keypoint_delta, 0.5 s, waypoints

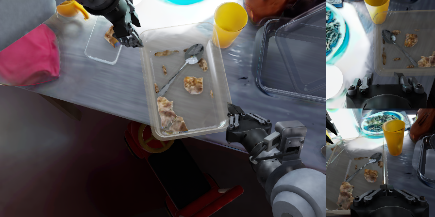R 141 731 178, -22 70 68, 98 16 15, 2. L -56 694 329, 28 96 4, 15 0 -99, 49. Camera 811, 0 97 23, 100 0 0

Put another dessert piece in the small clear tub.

R500500500504501501496499499 L623563424488499492512499485
